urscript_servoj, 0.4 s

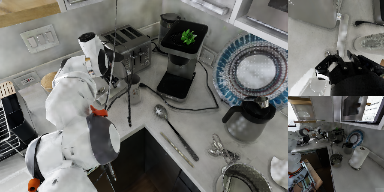R joints 44 44 -21 -69 5 121 -136, 707 364 81, 23 -7 -97, -29 -96 0, 40. Camera 92 -54 802, 62 23 -75, 35 -94 0
servoj([0.7685, 0.7605, -0.3698, -1.2020, 0.0844, 2.1150, -2.3815])
rq_move(140)

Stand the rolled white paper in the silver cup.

servoj([0.7776, 0.8149, -0.3809, -1.1736, 0.0870, 2.1162, -2.2739])
rq_move(139)
